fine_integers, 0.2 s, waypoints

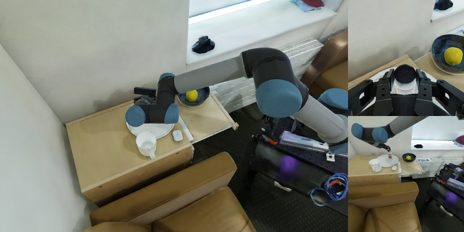R 731 279 175, 28 -73 -62, -93 -36 1, 36. Camera 306 805 1042, 27 -47 -84, -87 -49 0
73085,27871,17451,20240,-13823,9751,3601

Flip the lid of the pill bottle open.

72826,28770,17202,17830,-12091,12380,0
